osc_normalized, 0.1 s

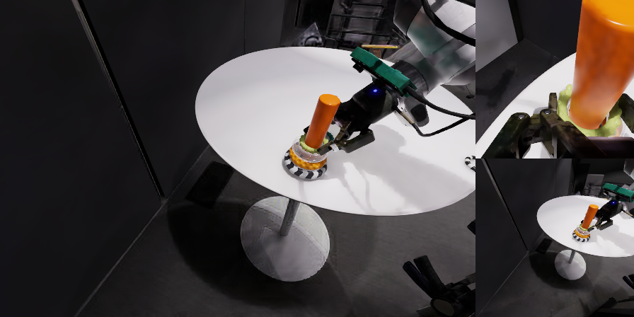R 571 201 84, 14 80 -58, 98 -18 -1, 64. Camera 294 519 431, 62 -29 -73, -42 -91 0

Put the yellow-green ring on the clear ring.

[-0.002, 0.000, -0.001, 0.000, 0.000, 0.000, 0.44]
